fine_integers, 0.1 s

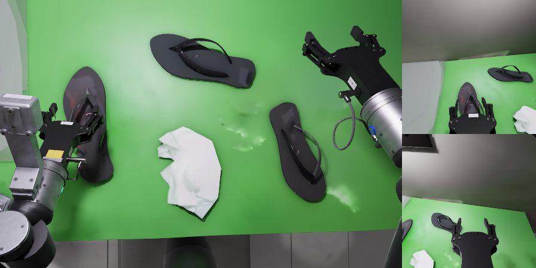R 461 -219 242, 79 13 -60, 14 -99 -3, 70. L 360 221 103, 72 -6 -69, -8 -100 -1, 70. Camera 302 32 689, 2 -9 -100, -1 -100 9
46109,-21916,24238,-27264,-1776,-13672,7040,36049,22090,10297,28605,-1224,12263,7040

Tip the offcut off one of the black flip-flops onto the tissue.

46109,-21916,24238,-27264,-1776,-13672,6980,36529,21257,9208,29892,-68,9553,7040
